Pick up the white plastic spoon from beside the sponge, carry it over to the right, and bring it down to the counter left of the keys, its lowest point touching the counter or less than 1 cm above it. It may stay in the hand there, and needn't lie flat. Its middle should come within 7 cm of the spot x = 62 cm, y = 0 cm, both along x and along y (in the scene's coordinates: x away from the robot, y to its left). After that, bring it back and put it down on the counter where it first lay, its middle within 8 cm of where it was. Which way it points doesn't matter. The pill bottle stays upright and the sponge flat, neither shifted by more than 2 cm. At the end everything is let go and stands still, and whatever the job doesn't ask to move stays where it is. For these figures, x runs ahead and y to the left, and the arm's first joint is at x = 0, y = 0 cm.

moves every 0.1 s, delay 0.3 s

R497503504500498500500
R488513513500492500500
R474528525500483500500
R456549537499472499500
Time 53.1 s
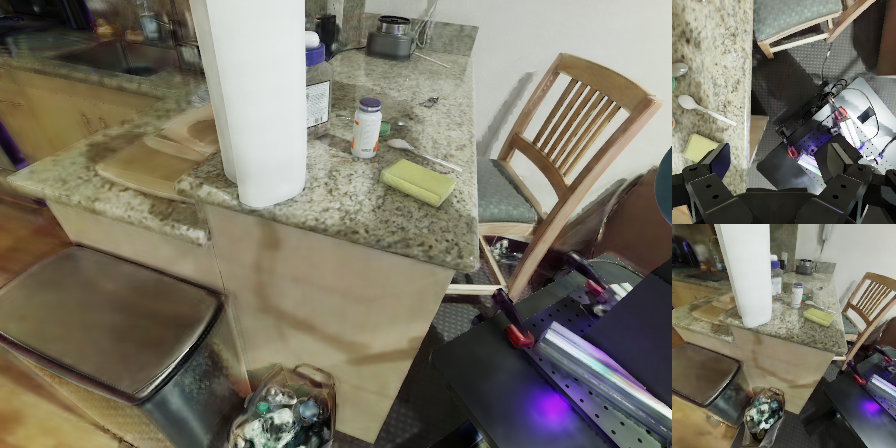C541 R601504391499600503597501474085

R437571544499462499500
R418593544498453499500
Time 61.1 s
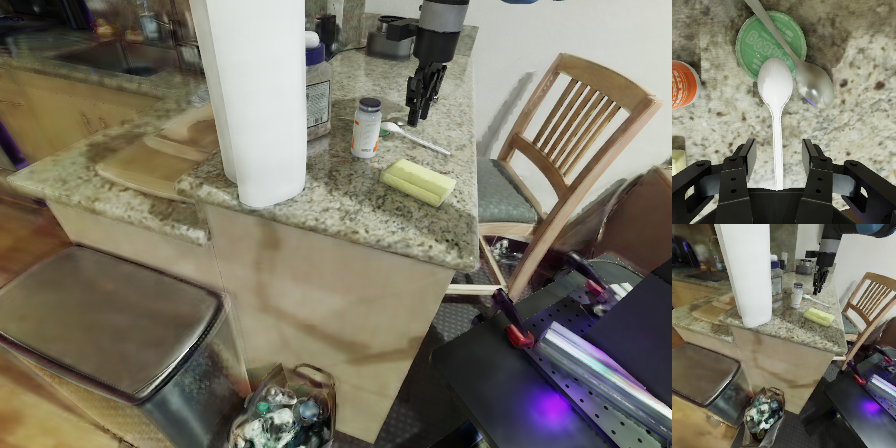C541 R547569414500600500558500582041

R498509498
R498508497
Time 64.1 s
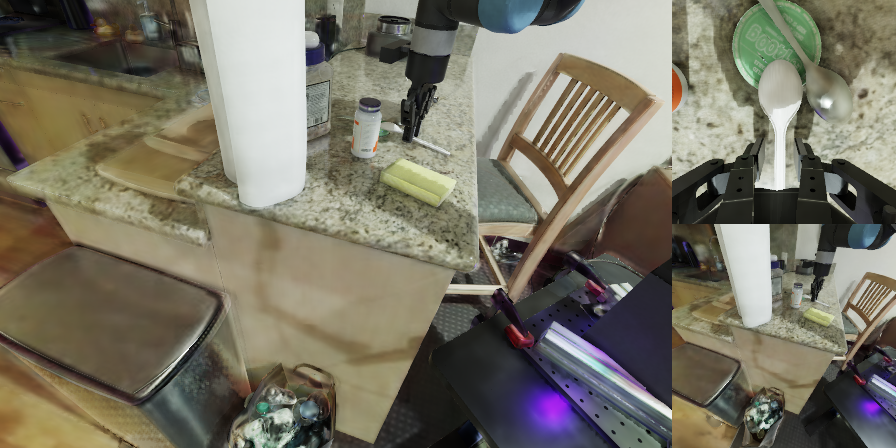C541 R546578414501600500555500584027

R500500500500500500489
R500500500500500500491
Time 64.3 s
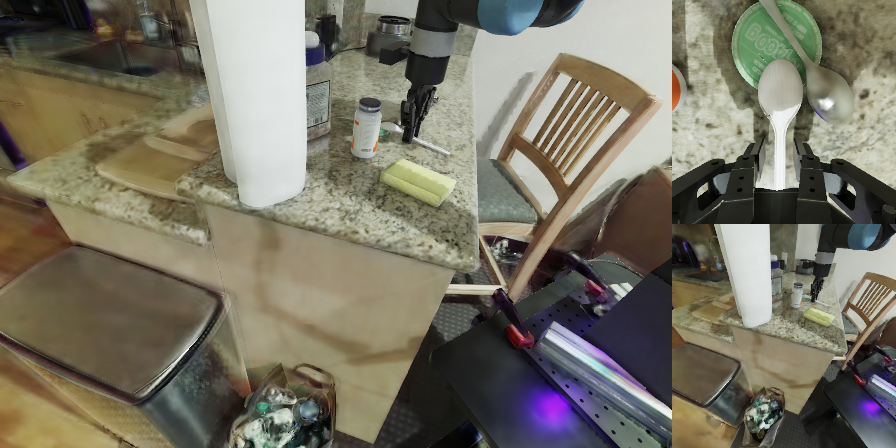C541 R546578413501600500555500584011

R500500500500500500491
R501500500500500500491
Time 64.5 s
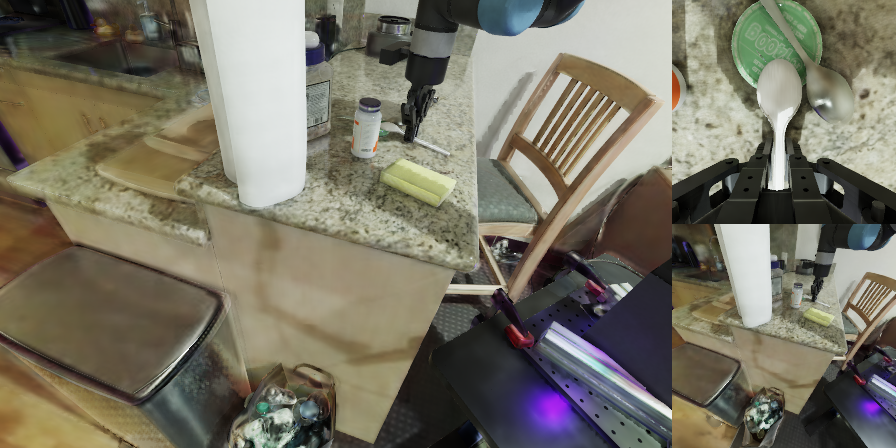C541 R546578414501600500555500584009

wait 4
R501482499
R501465499
R507448513
R513435528
R513446527
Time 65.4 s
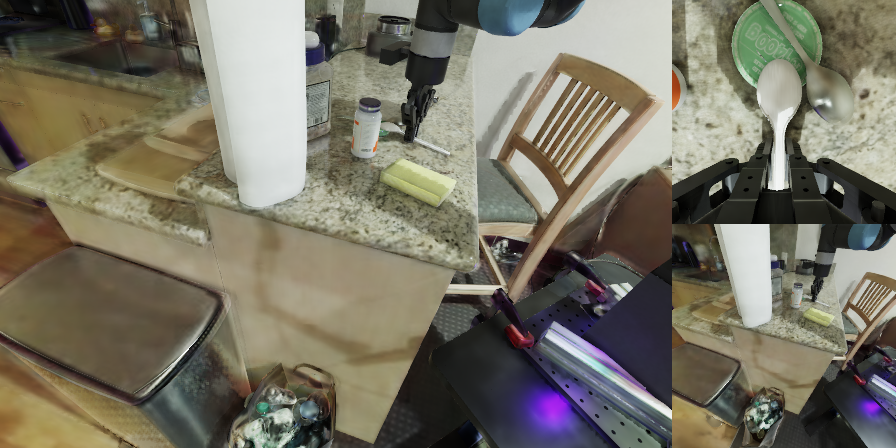C541 R546577413501600500555500584009

R511460522
R507475514
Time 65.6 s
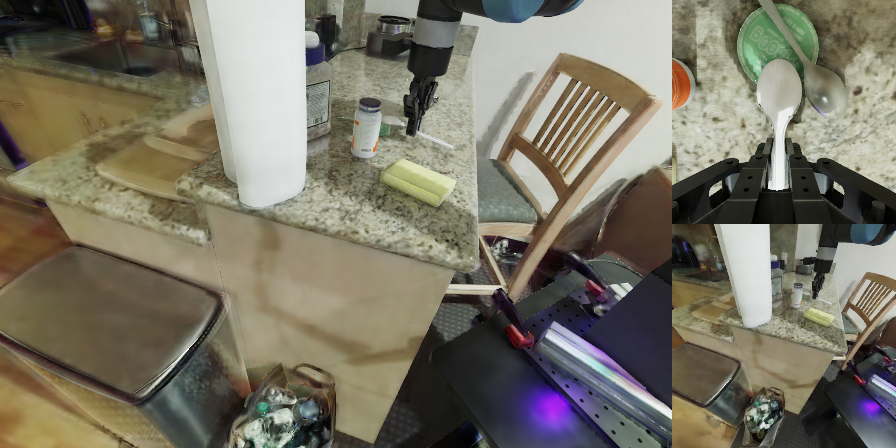C541 R547571414501600500555500584009

R503485508
R501490505
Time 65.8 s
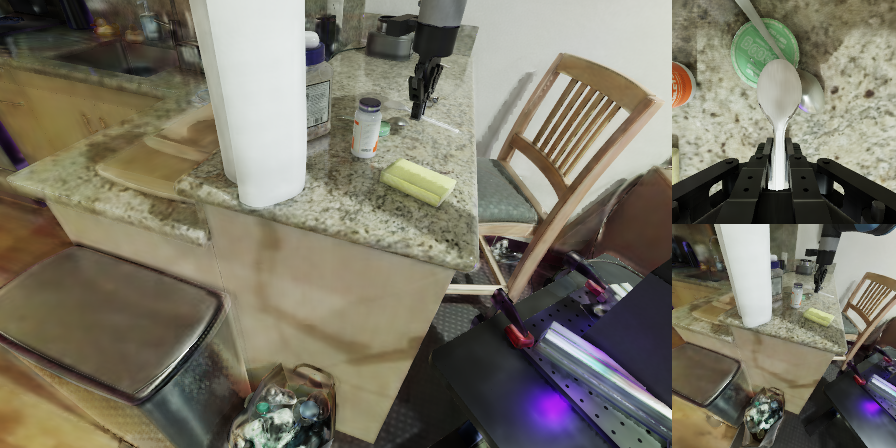C541 R548564418501600500554500584009

R500494503
R500497502
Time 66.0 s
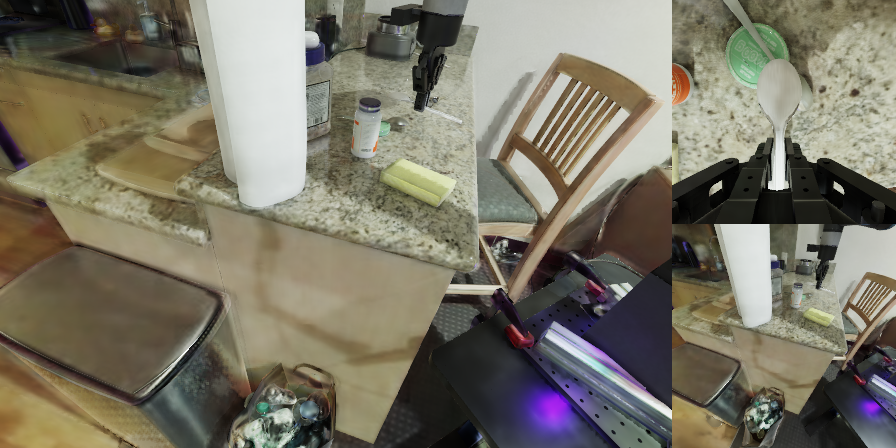C541 R549562419501600500555500584009

hold
hold
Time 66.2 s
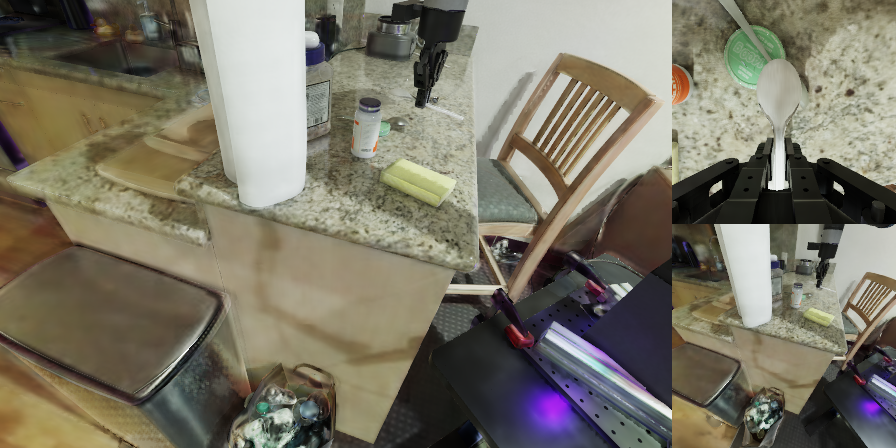C541 R549561420501600500555500584009

R499502499
R499502499
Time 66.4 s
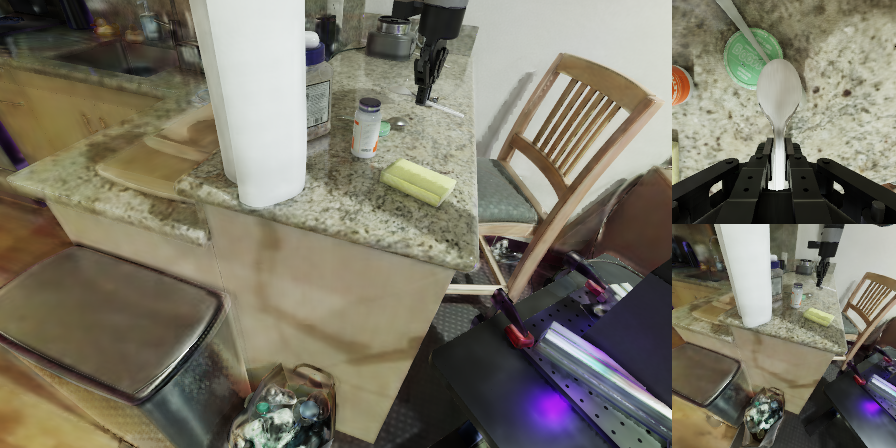C541 R549560420501600500555500584009

R499502499
R500502499
R500502498
R500502498
R500502498
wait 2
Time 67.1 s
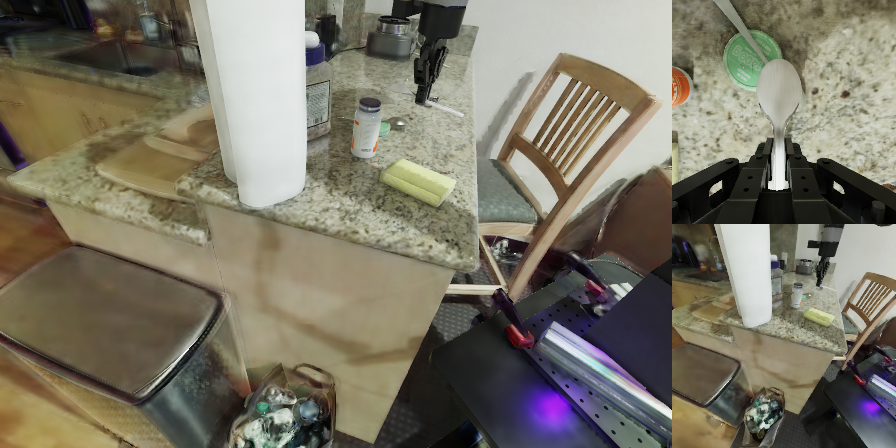C541 R549561420500600500555500584009

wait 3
R507509518
R524530557
R545552593
R542547586
R544547583
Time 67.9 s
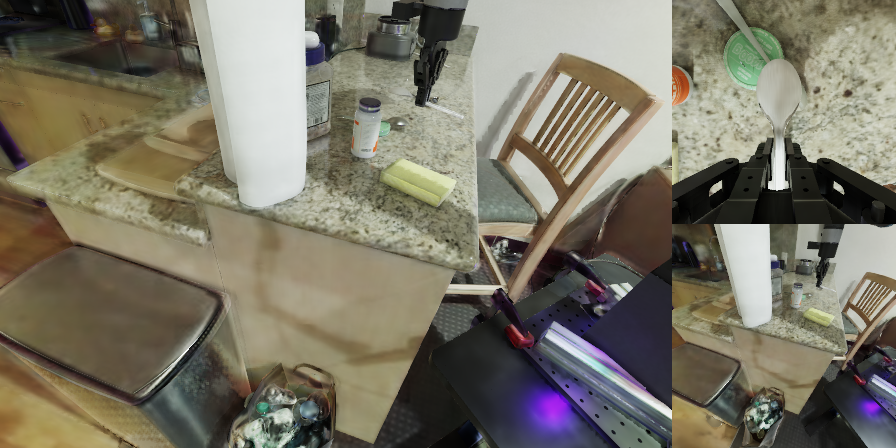C541 R550562422501600500555500584009

R532532557
R521520537
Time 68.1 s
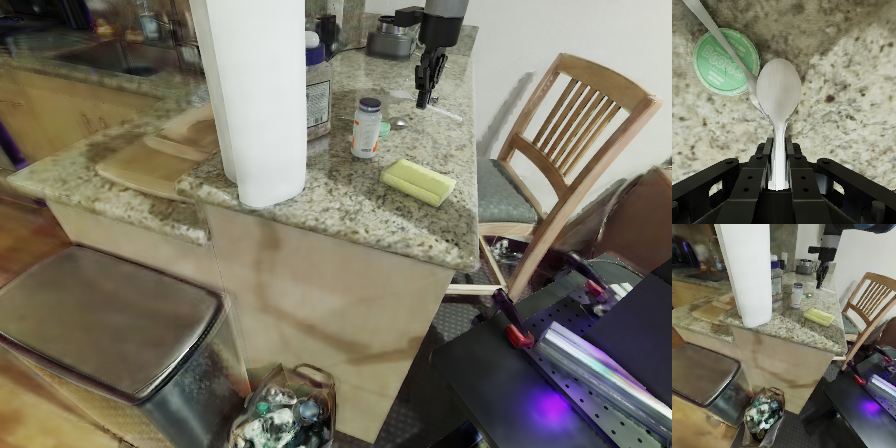C541 R555569433501600500555500584009

R512511522
R506505512
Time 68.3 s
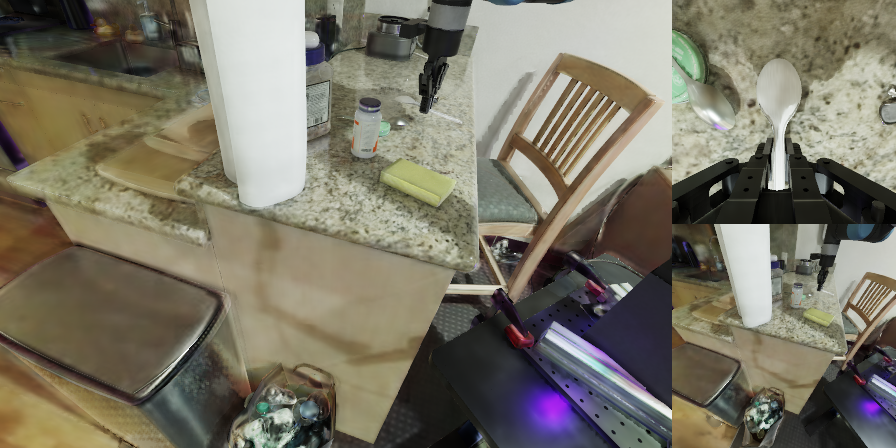C541 R560574442501600500555500584009

R503501506
R500499502
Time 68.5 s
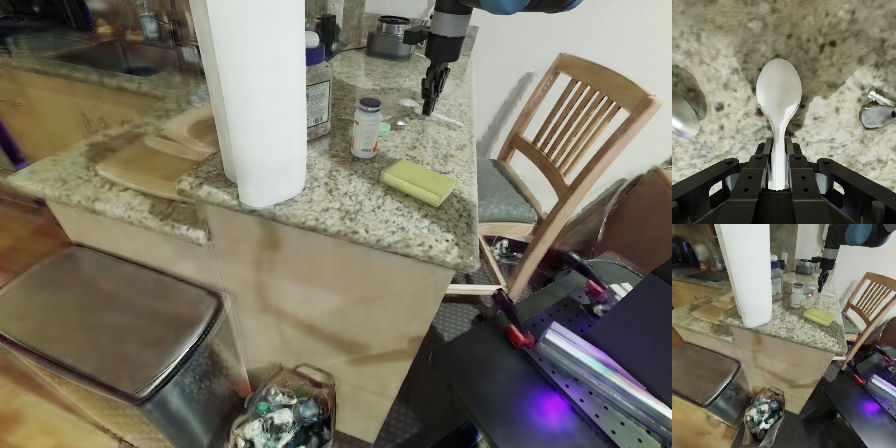C541 R562576446501600500555500584009

R499497499
R498497497
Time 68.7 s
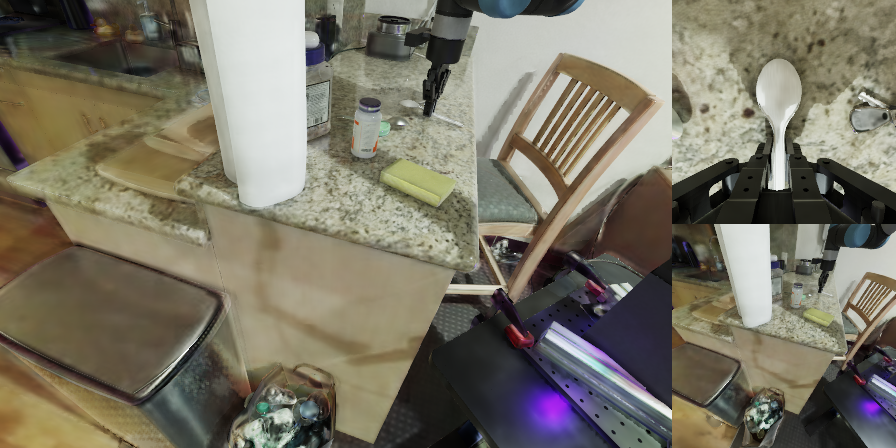C541 R563577448501600500555500584009

R498497497
R498497497
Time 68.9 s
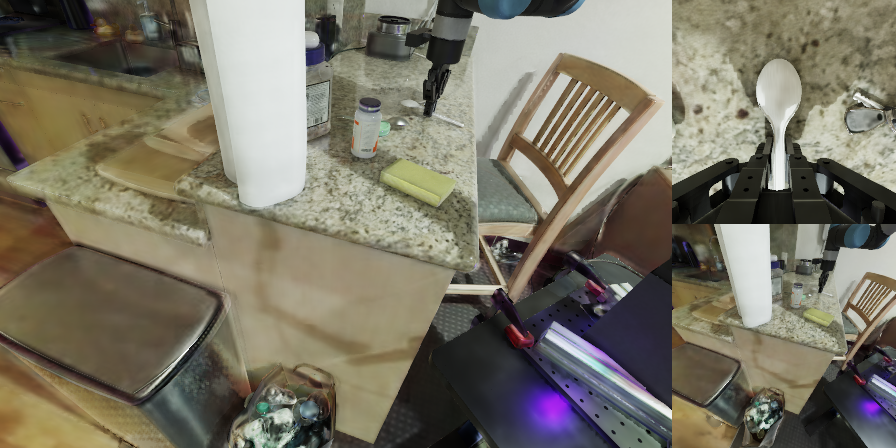C541 R563577448501600500555500584009

R498498497
R499499497
R499500498
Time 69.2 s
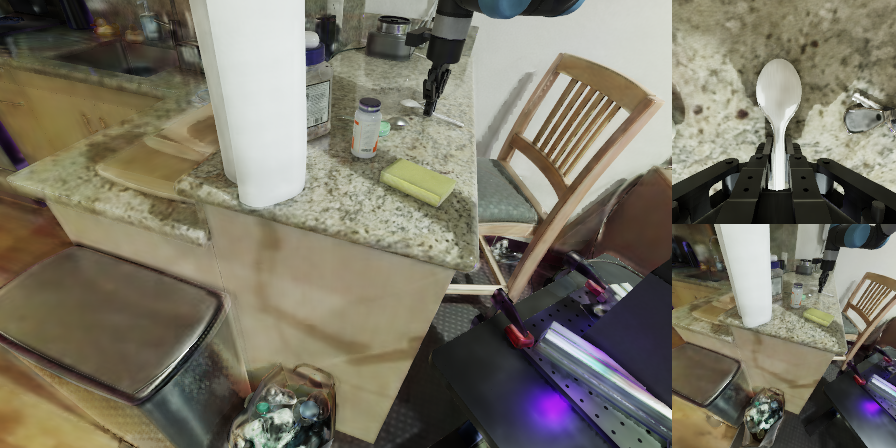C541 R563577448500600500555499584009

hold
hold
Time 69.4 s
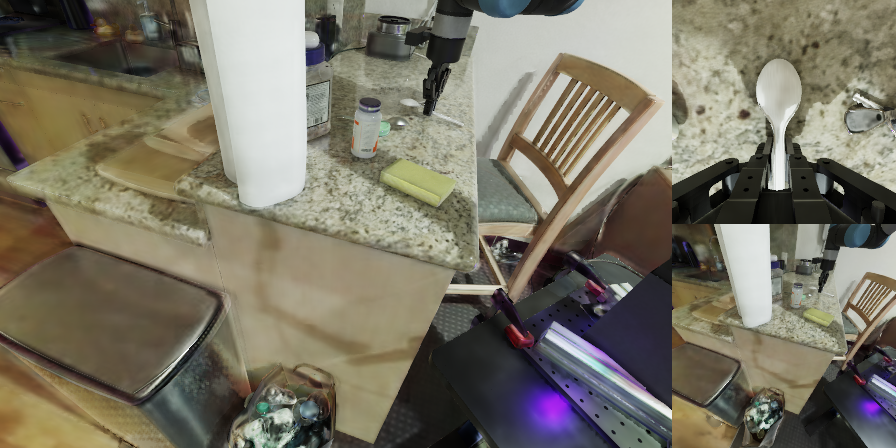C541 R563577448500600500555499584009

hold
hold
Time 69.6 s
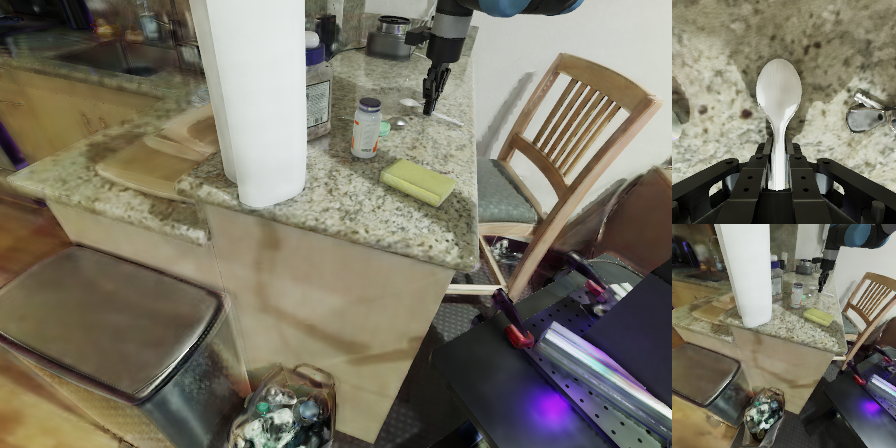C541 R563577448501600500555499584009

R494493487500501500491
R478475454500504500491
R462455410500507500491
R454440371500509500491
R462449387500508500491
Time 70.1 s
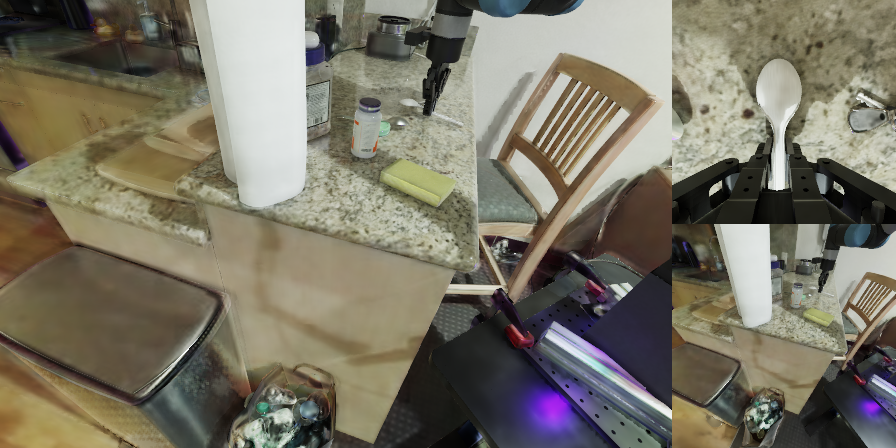C541 R562576446501600500555500583009

R469452380500508500491
R480463400500506500491
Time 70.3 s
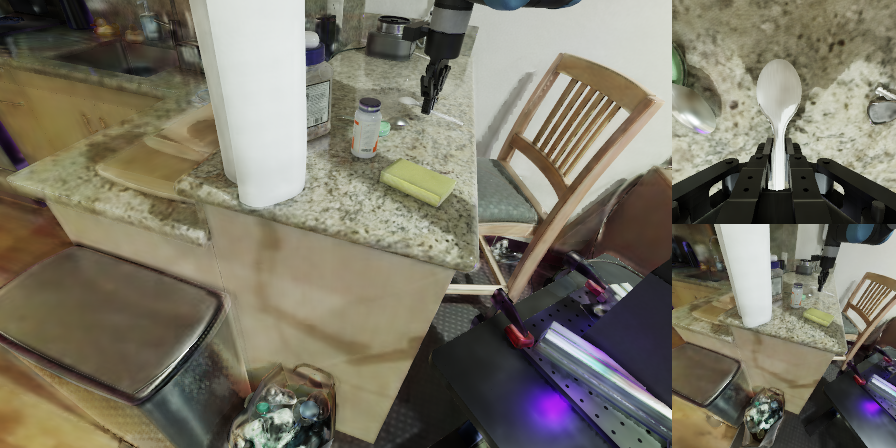C541 R557570434501600500558500582009

R488475427500505500491
R493484453
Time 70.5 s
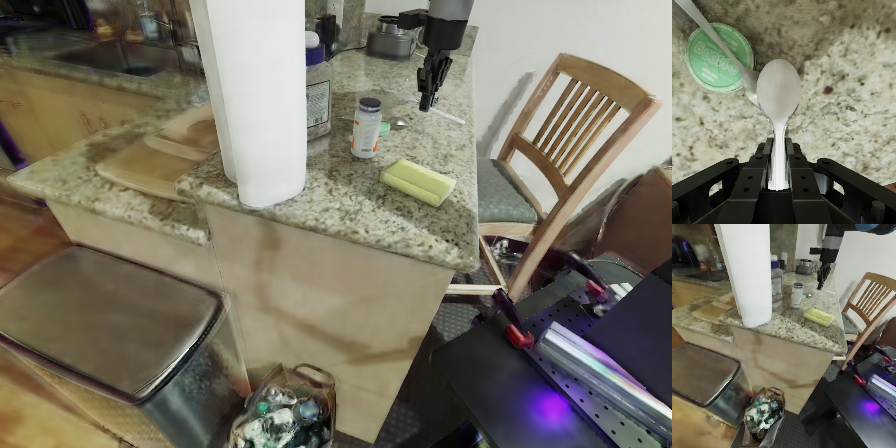C541 R552563419501600500561500580009

R497492474
R499496488
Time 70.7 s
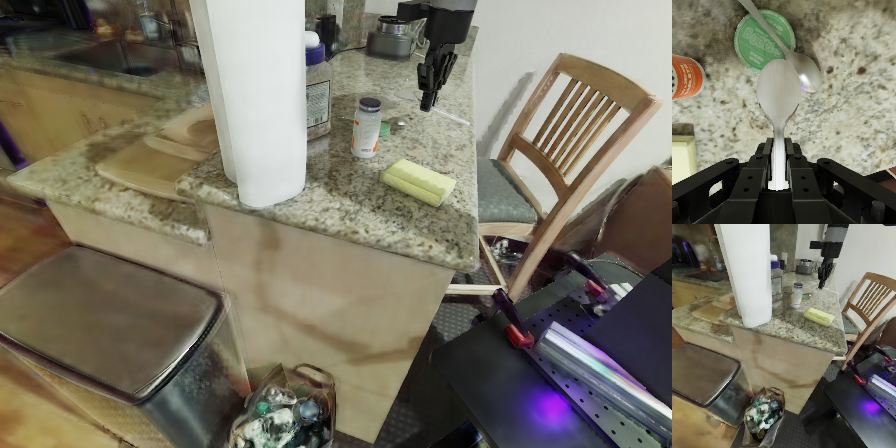C541 R550559407501600500563500578009

R499498495
R500499498
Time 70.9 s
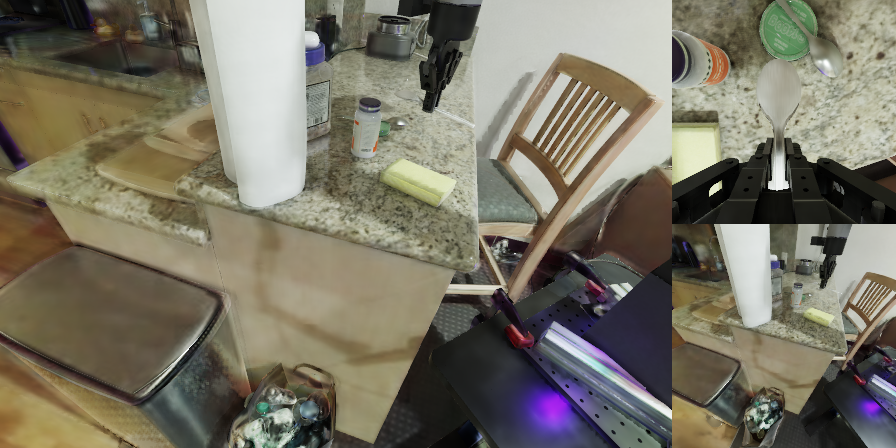C541 R549557402501600500564500577009

hold
hold
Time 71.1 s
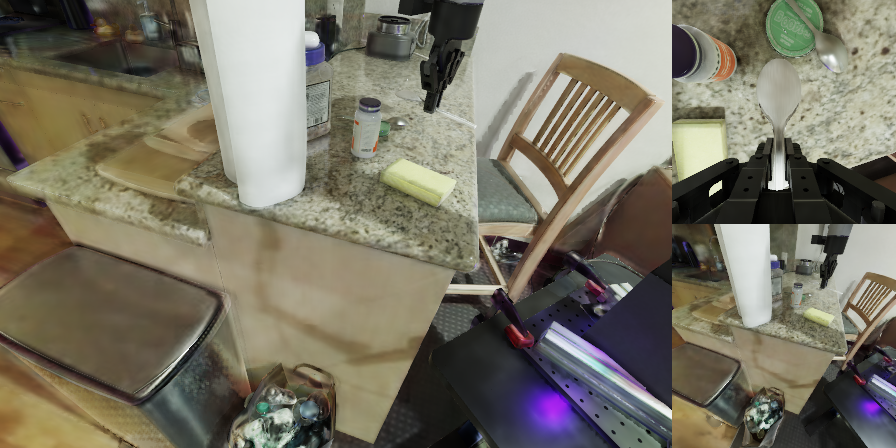C541 R549557401501600500564500577009

hold
hold
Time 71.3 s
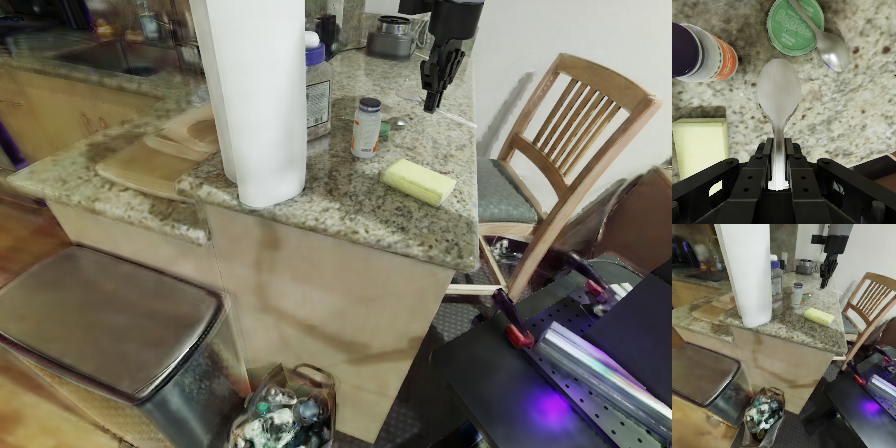C541 R549557401501600500564500577009

R499513501
R498541501
R498568498
R499575496
R500561496
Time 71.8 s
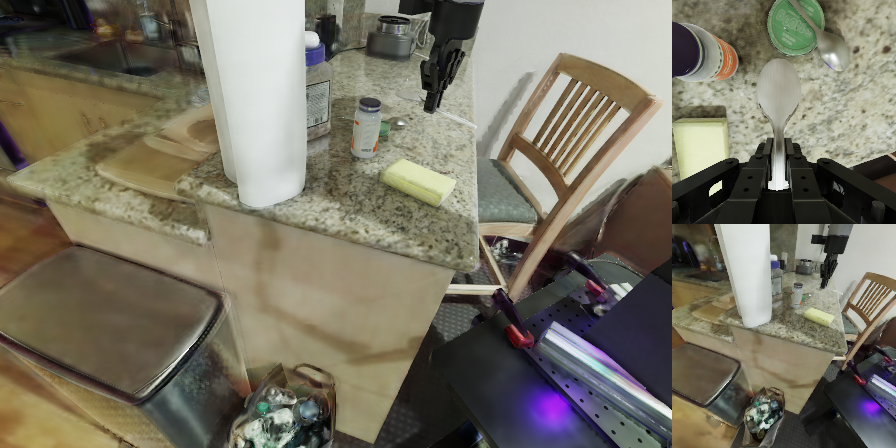C541 R549558401501600500564500577009

R501541496
R501523498
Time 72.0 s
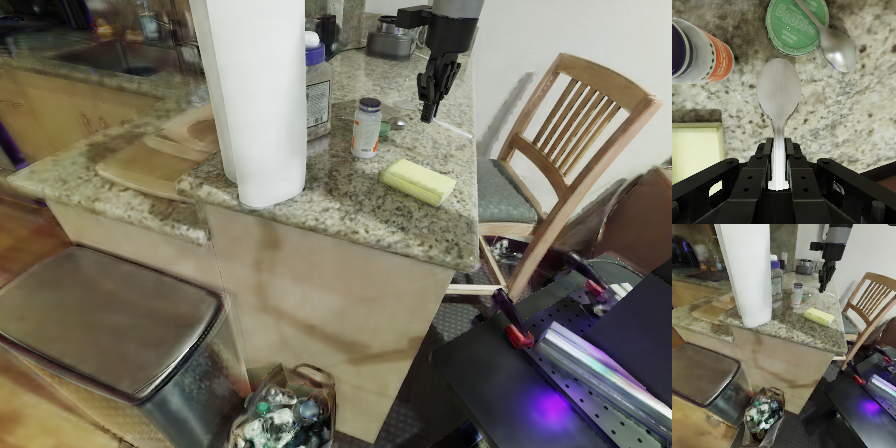C541 R548566401500600500564500577009

R500512499
R500507499
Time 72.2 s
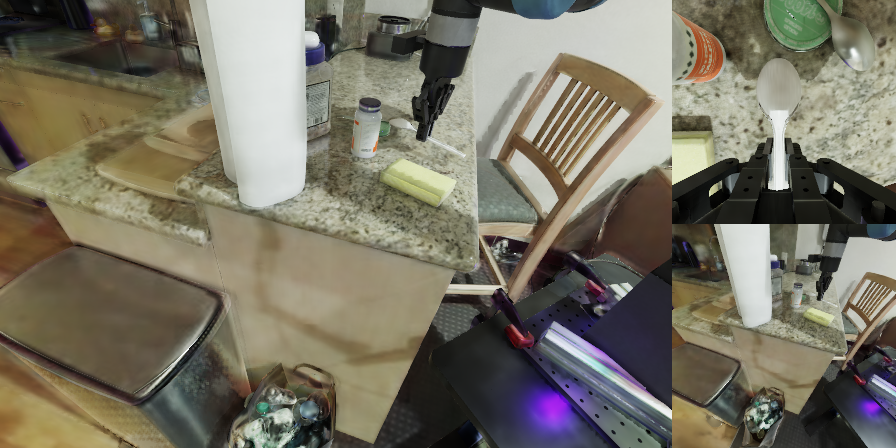C541 R548574400500600500564500577009

R500504500
R500503500
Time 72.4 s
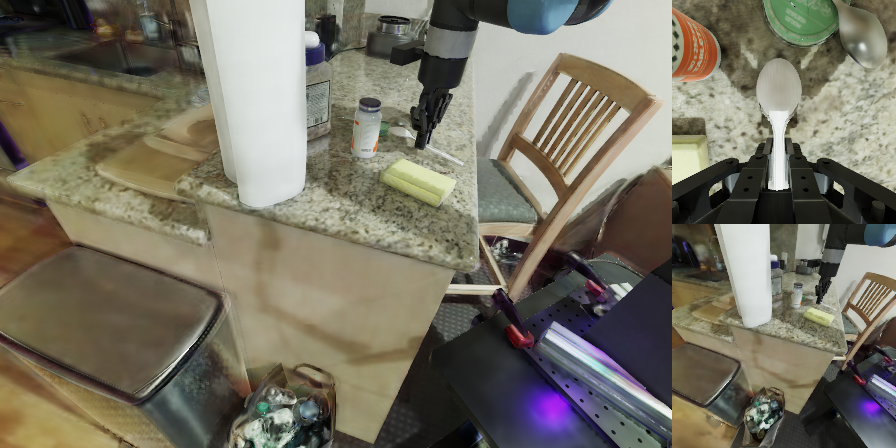C541 R549576400500600500564500577009

hold
hold
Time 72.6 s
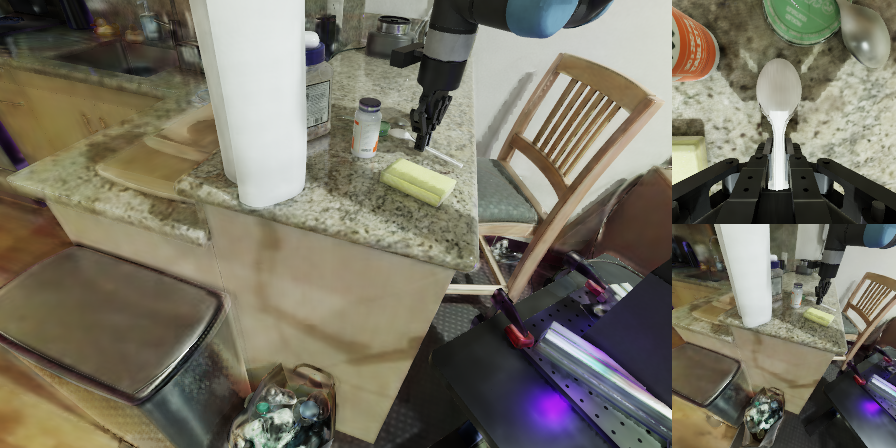C541 R549576400500600500564500577009

hold
hold
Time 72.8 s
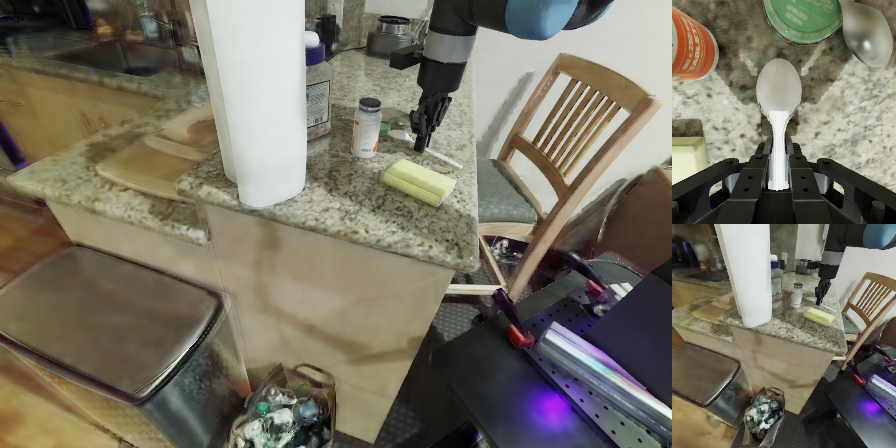C541 R549577400501600500564500577009

hold
R500500500
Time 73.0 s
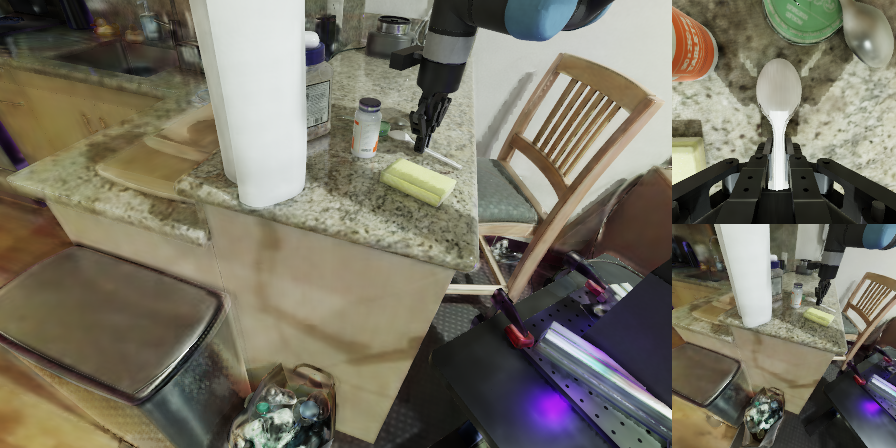C541 R549577400501600500564500577009

R500502500
R500501500500500500519
R500501500500500500519
R500500500500500500526
R500499500500500500526
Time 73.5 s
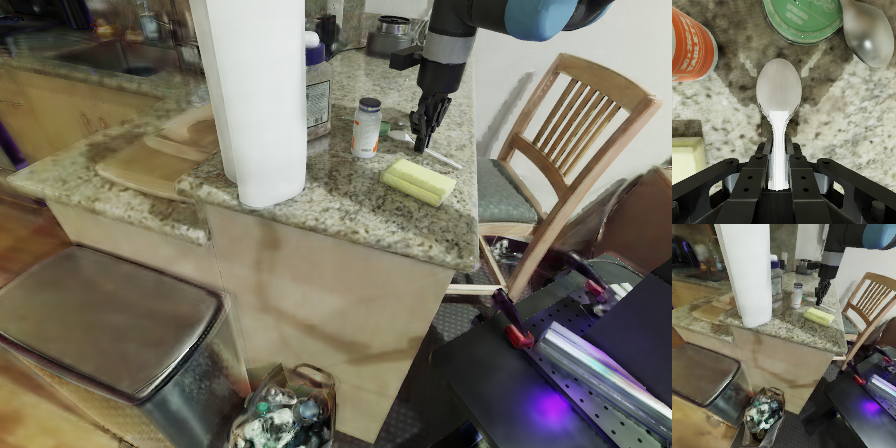C541 R549577400501600500564500577009

R500483500500500500540
R500466500500500500537
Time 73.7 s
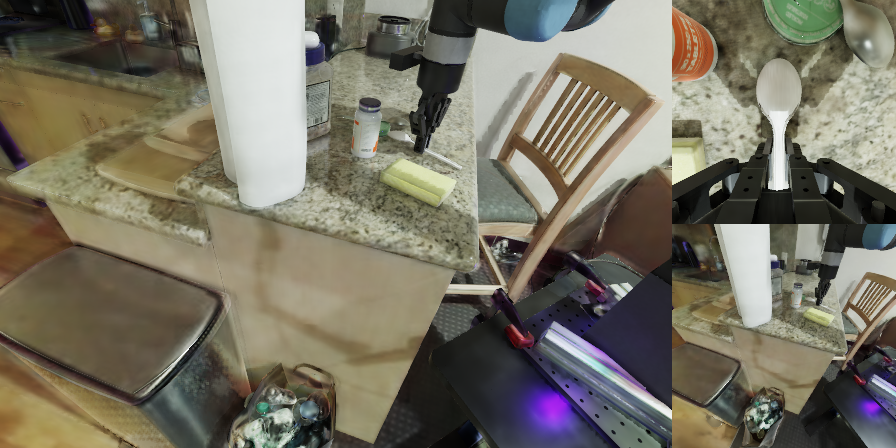C541 R549577400501600500564500577018

R500444500500500500540
R499427501500500501540
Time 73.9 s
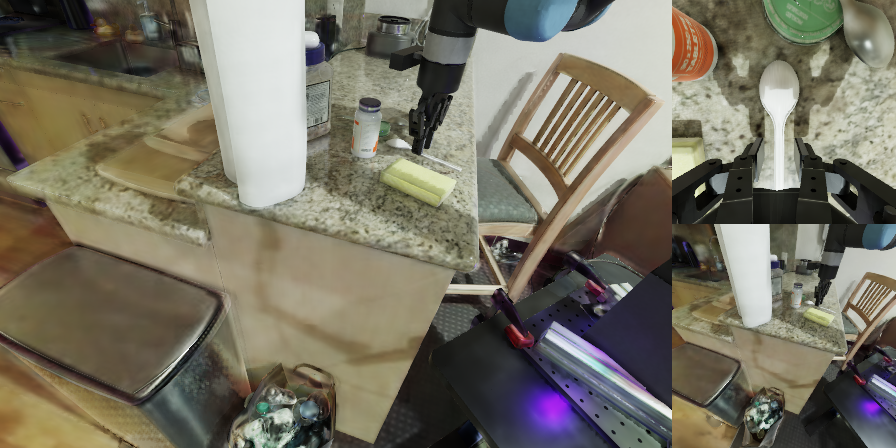C541 R549577400501600500564500577035

R499438501500500501535
R499454501501500501520
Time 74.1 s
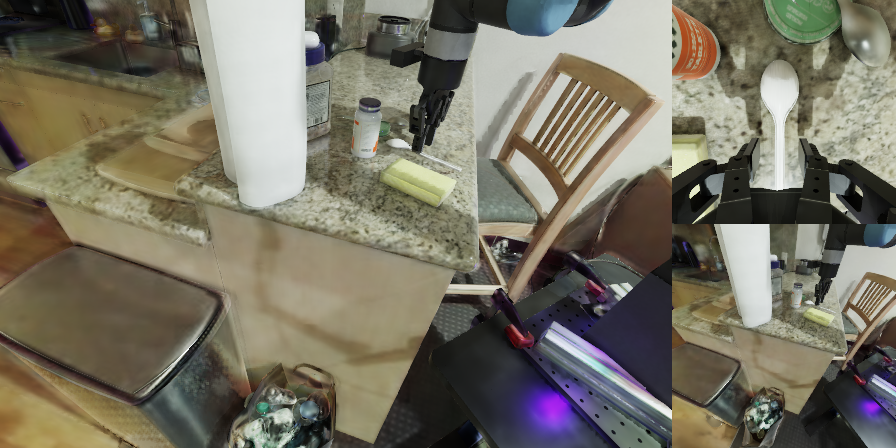C541 R549573400501600500564500577050

R500472501501500500511
R500484501501500500509
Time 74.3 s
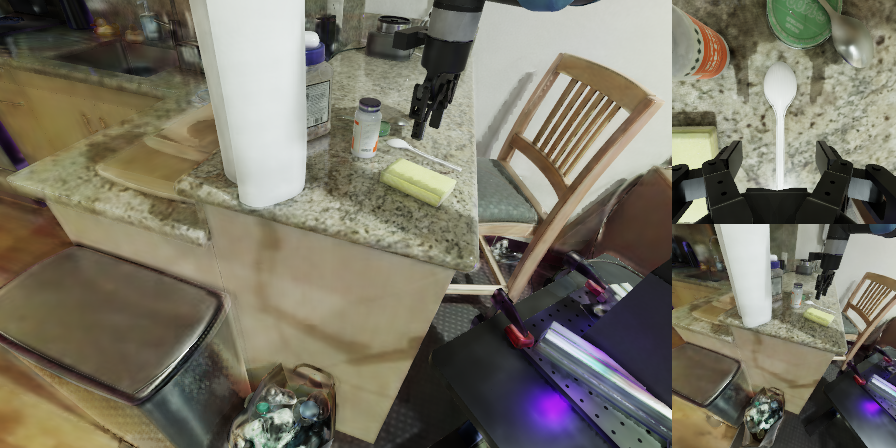C541 R549564400501600499564500577074

R500491501
R500495501
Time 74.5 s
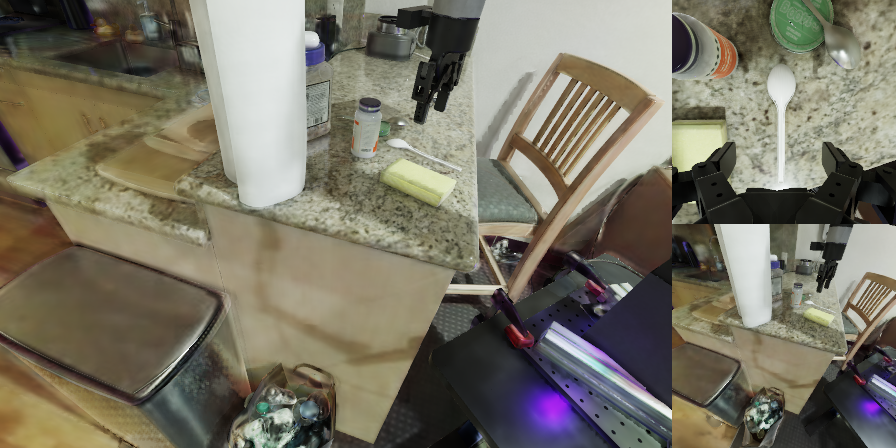C541 R548560400500600499564500577084

R500496501
R500498501
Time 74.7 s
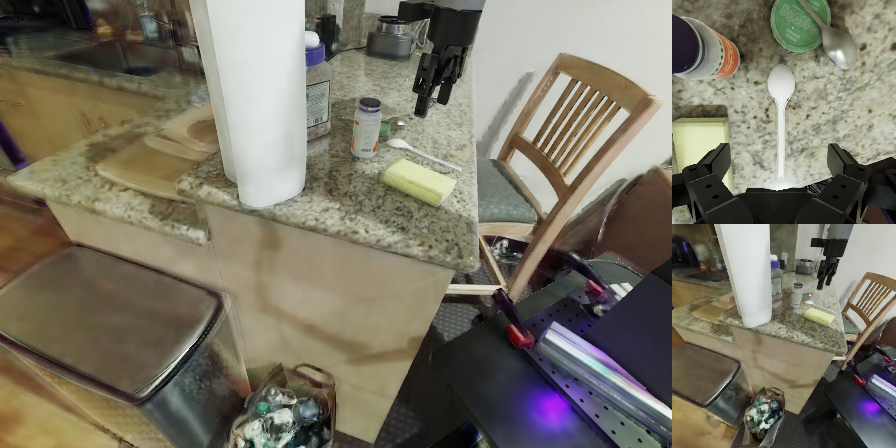C541 R549558400501600500564500577085

hold
hold
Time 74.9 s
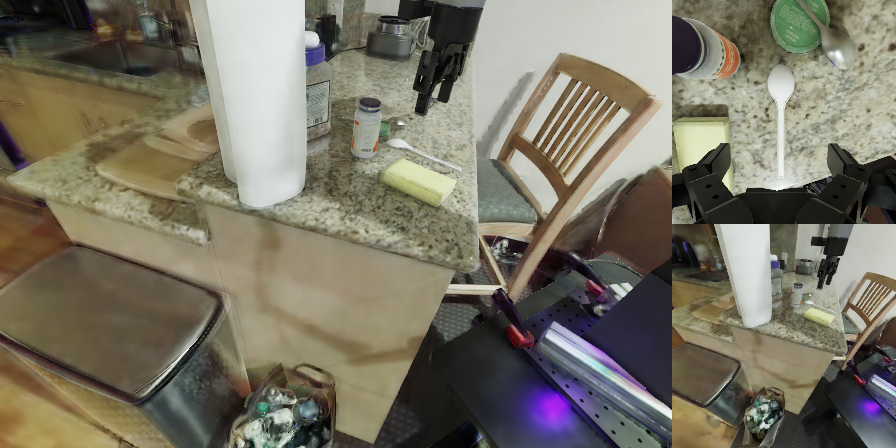C541 R549558400501600500564500577085

hold
hold
